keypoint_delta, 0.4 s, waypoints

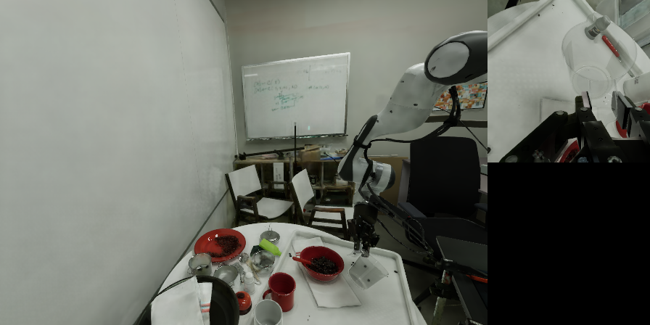R 363 475 567, -45 59 -67, -80 -60 0, 25. Camera 647, -2 24 97, 100 7 0

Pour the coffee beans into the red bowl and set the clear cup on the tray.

R507510474509496497544539505
